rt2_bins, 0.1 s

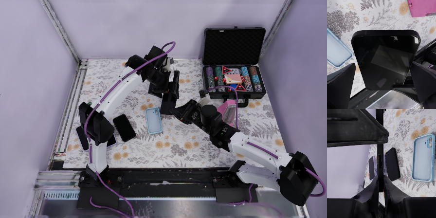R 250 -27 221, 72 65 -23, 20 -51 -83, 8. L 324 -7 232, 20 -50 -84, -31 -85 43, 86. Camera -171 6 965, 50 1 -87, 1 -100 -1

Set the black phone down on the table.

0 128 128 128 128 128 128 255 128 128 128 128 128 128 7
